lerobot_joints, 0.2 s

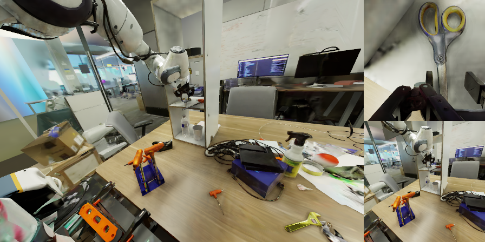R joints -1 30 5 -94 33 155 125, 806 81 365, 53 32 -79, 52 -86 0, 41. Camera 146 -367 552, 72 55 -42, 56 -82 -10
{"j1.pos": -0.6, "j2.pos": 30.5, "j3.pos": 5.3, "j4.pos": -94.3, "j5.pos": 32.9, "j6.pos": 154.9, "j7.pos": 125.2, "grip.pos": 51}

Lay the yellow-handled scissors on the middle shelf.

{"j1.pos": -1.6, "j2.pos": 28.8, "j3.pos": 6.6, "j4.pos": -96.3, "j5.pos": 34.5, "j6.pos": 155.6, "j7.pos": 123.3, "grip.pos": 50}
